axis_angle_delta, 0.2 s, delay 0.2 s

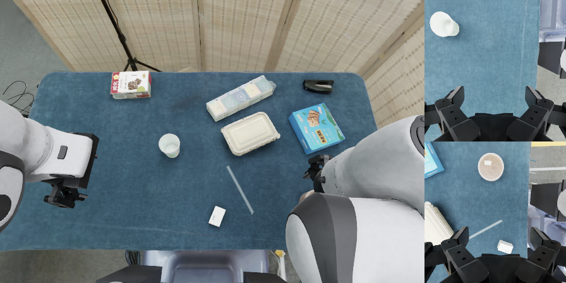R 320 -247 299, -2 0 -100, -100 0 2, 85. L 338 255 306, 0 0 -100, -100 1 0, 85. Camera 244 -36 821, 35 2 -94, 6 -100 0

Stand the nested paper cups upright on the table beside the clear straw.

right position: 1.5 3.2 -2.5; rotation: 0.87 -0.26 -0.42 7.5
